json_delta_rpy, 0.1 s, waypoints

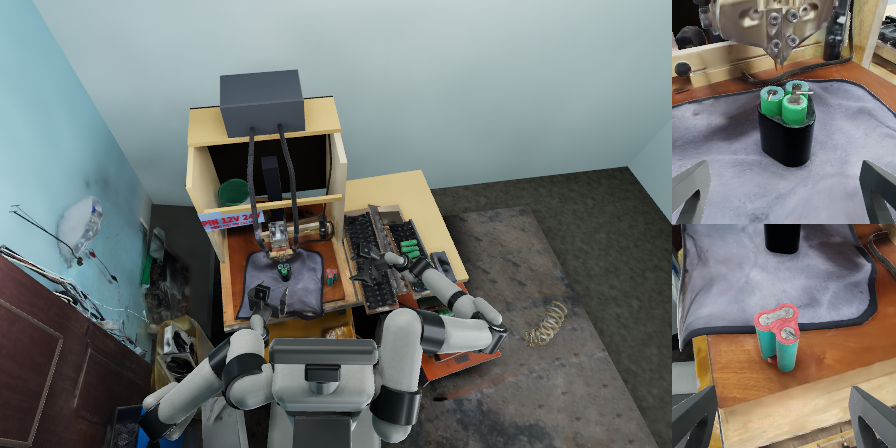R 430 -87 103, 6 82 -57, 100 -7 1, 71. L 371 176 69, 94 -27 -21, -27 -96 1, 80. Camera -193 -10 1291, 56 -1 -83, 1 -100 2

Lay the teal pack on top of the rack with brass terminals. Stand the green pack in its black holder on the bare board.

{"right": {"position": {"x": -2.0, "y": 0.7, "z": -4.2}, "rotation": {"roll": -0.7, "pitch": 0.2, "yaw": -0.1}}, "left": {"position": {"x": 3.7, "y": -2.0, "z": 0.0}, "rotation": {"roll": 0.2, "pitch": 0.1, "yaw": -0.4}}}
